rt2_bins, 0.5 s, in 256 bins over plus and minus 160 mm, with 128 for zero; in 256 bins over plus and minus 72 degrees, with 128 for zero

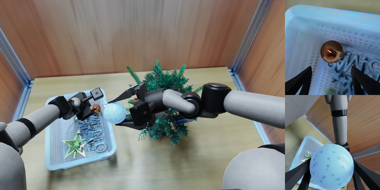R 308 41 412, -2 93 -38, 65 30 70, 57. L 561 200 82, 48 -25 -84, -81 -49 -31, 59. Camera -17 -12 882, 63 -3 -78, -3 -100 1

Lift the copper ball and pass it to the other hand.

0 162 105 154 90 95 169 120 128 128 128 128 128 128 90
